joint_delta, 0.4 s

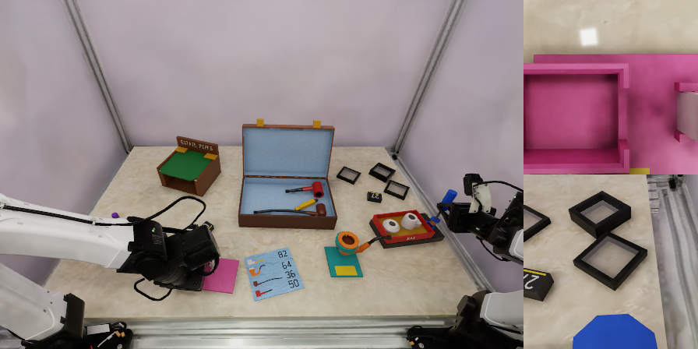R joints -37 69 18 20 -39 -16, 306 -489 116, 91 11 -40, 9 -99 -8, 21. L joints -67 82 39 -36 -19 -58, 148 191 41, 38 -5 -92, -12 -99 0, 44. Camera -172 28 638, 76 -1 -65, -1 -100 1

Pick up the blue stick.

R498580455702478488479 L505503476534501505456
